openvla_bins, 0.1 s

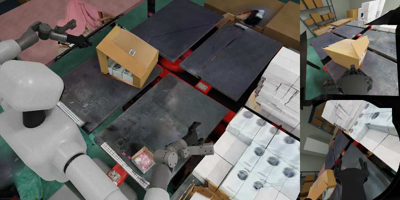R 228 145 1084, 67 -31 68, 21 95 22, 72. L -345 -328 1395, 90 16 40, 8 85 -52, 0. Camera 1176, 0 -58 -82

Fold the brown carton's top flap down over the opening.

128 128 128 128 128 128 255 137 119 124 130 139 138 0
